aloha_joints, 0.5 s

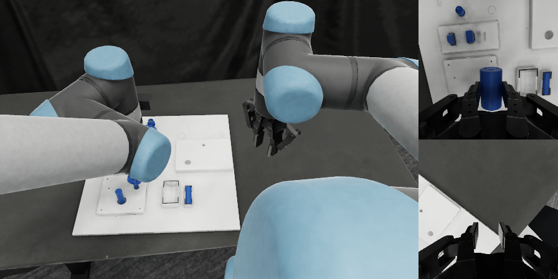R joints -193 -110 133 -113 -90 43, 340 -191 178, 0 0 -100, -83 -56 0, 30. L joints -221 -91 132 -132 -90 -31, 382 98 98, 0 -1 -100, -17 -98 0, 30. Camera -130 2 726, 67 -10 -74, -15 -99 0
[-3.852, -1.588, 2.309, -2.296, -1.576, -0.534, 0.36, -3.371, -1.916, 2.317, -1.974, -1.567, 0.752, 0.36]

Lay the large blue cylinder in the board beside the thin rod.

[-4.047, -1.573, 2.292, -2.290, -1.569, -0.803, 0.00, -3.371, -1.916, 2.317, -1.974, -1.567, 0.752, 0.36]
